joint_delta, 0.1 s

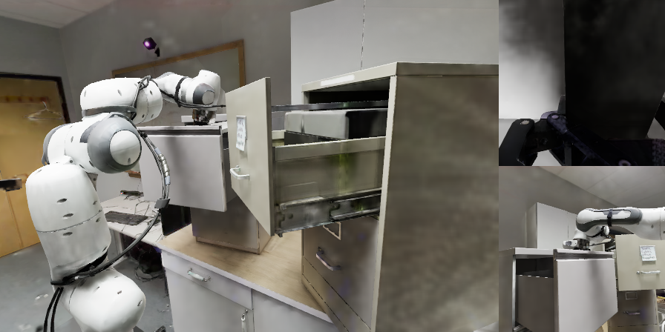R joints 0 -5 9 -89 17 85 -88, 503 160 499, -2 29 -96, -99 -15 -3, 83. Camera -199 -550 689, 82 53 -22, 54 -84 -4

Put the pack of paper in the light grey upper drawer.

R500521500569497458516499
